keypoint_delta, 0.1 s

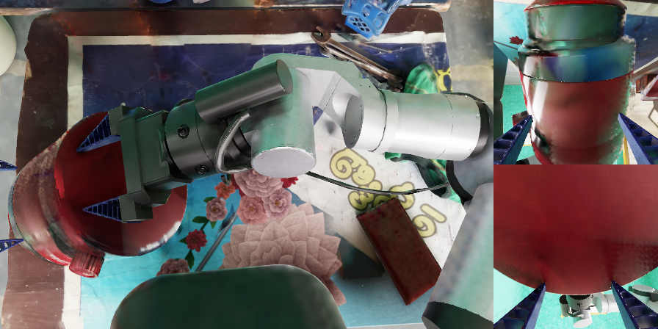R -152 682 123, -77 62 -14, 17 -1 -99, 77. L -275 766 99, 75 65 12, -17 1 98, 103. Camera 977, 8 98 21, 100 -8 0

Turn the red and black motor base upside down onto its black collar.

R493500496502505505505505496 L508489501501499496498501504
